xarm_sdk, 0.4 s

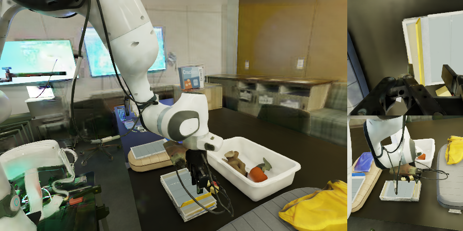R 550 8 108, 0 -1 -100, 12 99 -1, 45. Camera 299 -452 546, 34 89 -29, 92 -38 -7
arm.set_servo_cartesian([550.2, 7.6, 108.5, -179.2, -0.1, 173.1])
arm.set_gripper_position(441)

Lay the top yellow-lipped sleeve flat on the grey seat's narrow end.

arm.set_servo_cartesian([546.9, 0.1, 75.9, -179.9, -0.3, 179.5])
arm.set_gripper_position(442)
